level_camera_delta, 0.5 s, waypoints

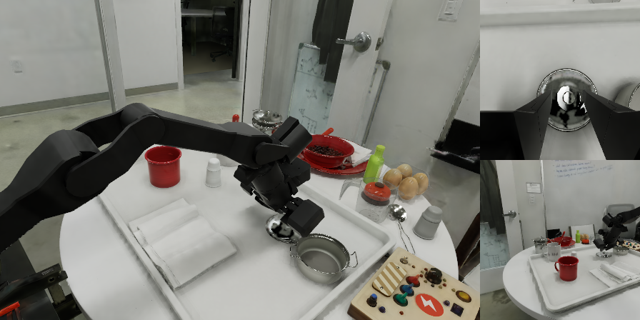R 129 427 517, 43 85 32, 60 0 -80, 38. Camera 469, 3 50 87, 100 -6 0

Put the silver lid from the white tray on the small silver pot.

R500506500500500500462
